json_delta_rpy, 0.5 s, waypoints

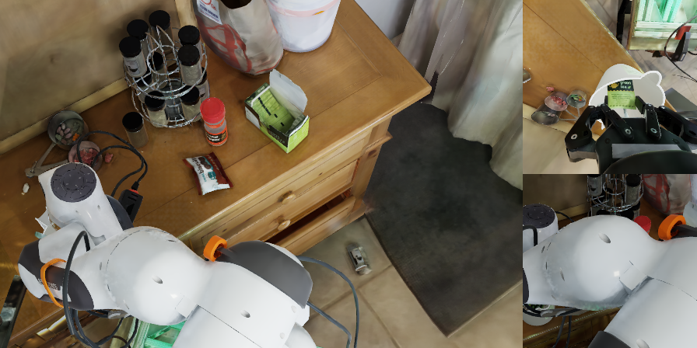R 134 377 95, -1 25 -97, -100 0 1, 63. Camera -206 -91 1384, 40 10 -91, 25 -97 0

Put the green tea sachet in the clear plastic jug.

{"arm": {"position": {"x": -1.6, "y": -2.1, "z": -1.6}, "rotation": {"roll": 0.1, "pitch": -0.7, "yaw": 0.1}, "grip": 0.52}}
